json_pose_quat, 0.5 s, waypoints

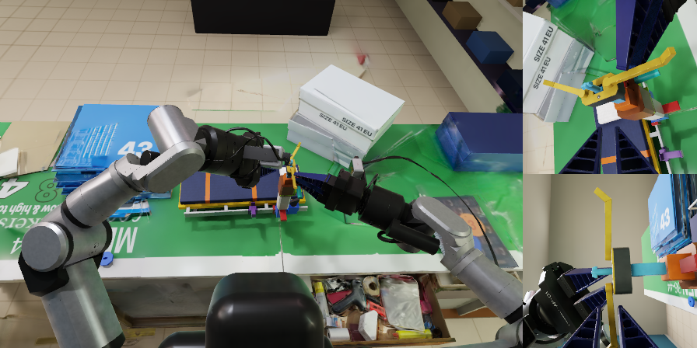R 407 -126 344, 51 86 1, 0 1 -100, 17. L 439 -71 343, 29 -70 -65, -84 14 -53, 14. Camera -5 -1 922, 59 -6 -81, -4 -100 4
{"right": {"position": [0.407, -0.126, 0.344], "rotation": [0.686, -0.677, 0.191, -0.186], "gripper": 0.017}, "left": {"position": [0.439, -0.071, 0.343], "rotation": [0.084, 0.513, -0.750, 0.410], "gripper": 0.014}}

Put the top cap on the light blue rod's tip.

{"right": {"position": [0.389, -0.156, 0.344]}, "left": {"position": [0.429, 0.029, 0.304], "rotation": [0.237, 0.611, -0.607, 0.449], "gripper": 0.013}}
